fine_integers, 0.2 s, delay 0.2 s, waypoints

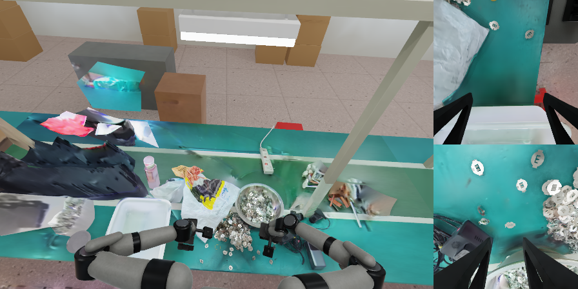R 368 -199 88, 9 -4 -99, 22 98 -1, 40. L 307 181 144, 0 0 -100, -100 0 0, 89. Camera -82 54 1170, 70 3 -71, 7 -100 3
36843,-19885,8821,3336,30250,-385,4037,30675,18057,14419,-22204,22214,-39,8922

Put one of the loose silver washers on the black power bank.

38875,-20234,7321,-1415,29966,24,4024,30675,18057,14419,-22204,22214,-39,8922
